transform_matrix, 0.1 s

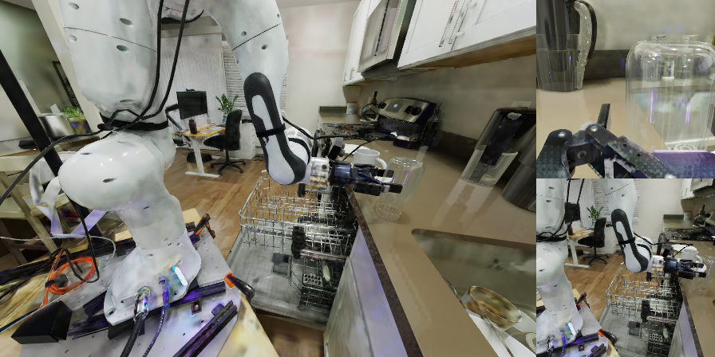R 534 -299 101, 51 -86 6, -86 -52 -1, 88. Camera 29 -418 304, 52 73 -45, 81 -58 0
matrix: -0.034 -0.857 0.514 0.534 0.046 -0.516 -0.856 -0.299 0.998 -0.005 0.057 0.101; gripper: 0.088

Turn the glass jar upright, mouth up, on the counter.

matrix: 0.001 -0.857 0.516 0.538 0.008 -0.516 -0.857 -0.312 1.000 0.005 0.007 0.077; gripper: 0.089
